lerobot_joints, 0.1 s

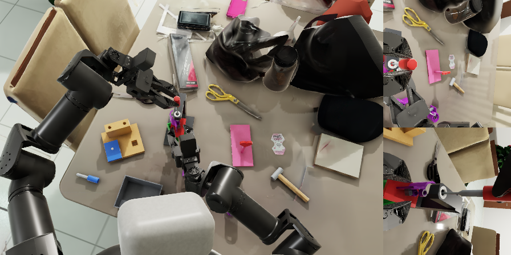R joints -24 -26 49 -120 -54 36 -51, 512 16 117, 87 26 -42, 29 -96 -1, 33. L joints -70 33 -50 -86 21 42 -77, 537 22 268, -5 -76 -65, -100 7 0, 19. Camera 32 -48 1164, 42 2 -91, 7 -100 1
{"right_j1.pos": -24.3, "right_j2.pos": -26.4, "right_j3.pos": 49.3, "right_j4.pos": -119.9, "right_j5.pos": -54.1, "right_j6.pos": 35.6, "right_j7.pos": -50.7, "right_grip.pos": 36, "left_j1.pos": -70.4, "left_j2.pos": 32.9, "left_j3.pos": -50.1, "left_j4.pos": -85.7, "left_j5.pos": 21.5, "left_j6.pos": 41.9, "left_j7.pos": -77.5, "left_grip.pos": 20}

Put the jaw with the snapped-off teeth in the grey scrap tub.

{"right_j1.pos": -24.2, "right_j2.pos": -26.4, "right_j3.pos": 49.7, "right_j4.pos": -119.5, "right_j5.pos": -53.1, "right_j6.pos": 34.9, "right_j7.pos": -50.3, "right_grip.pos": 0, "left_j1.pos": -70.4, "left_j2.pos": 32.9, "left_j3.pos": -50.1, "left_j4.pos": -85.7, "left_j5.pos": 21.5, "left_j6.pos": 41.9, "left_j7.pos": -77.5, "left_grip.pos": 0}
